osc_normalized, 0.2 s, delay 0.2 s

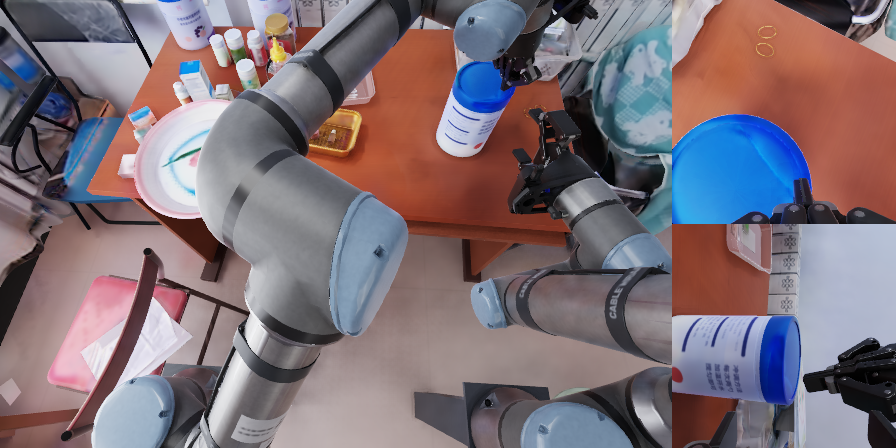R 516 -308 238, 95 22 -24, 24 5 97, 87. L 639 -296 233, 13 -26 -96, -88 -47 1, 0. Camera 69 1 770, 41 6 -91, 6 -100 -4

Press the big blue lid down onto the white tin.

[0.000, 0.000, 0.000, 0.000, 0.000, 0.000, -1.00, 0.103, 0.039, 0.017, 0.000, 0.000, 0.000, 0.99]
